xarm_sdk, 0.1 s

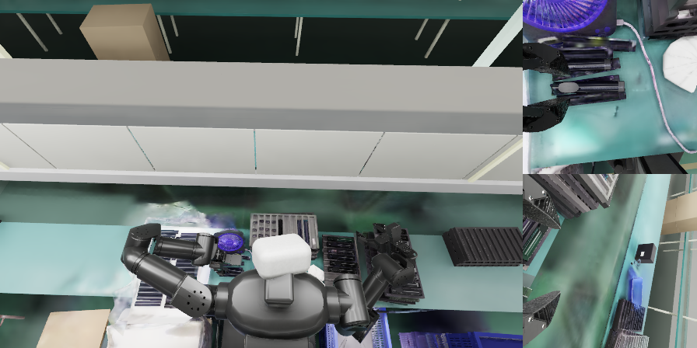R 374 -439 240, 74 33 -59, 41 -91 1, 92. L 204 245 43, -2 -14 -99, -99 13 1, 32. Camera -89 41 1417, 54 2 -84, 3 -100 0
right.set_servo_cartesian([374.1, -439.2, 240.2, 178.9, -53.7, 25.3])
right.set_gripper_position(850)
left.set_servo_cartesian([204.5, 245.2, 42.5, 179.6, -8.0, -97.1])
left.set_gripper_position(297)

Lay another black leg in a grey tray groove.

left.set_servo_cartesian([204.5, 246.1, 38.6, 179.7, -7.9, -97.2])
left.set_gripper_position(308)
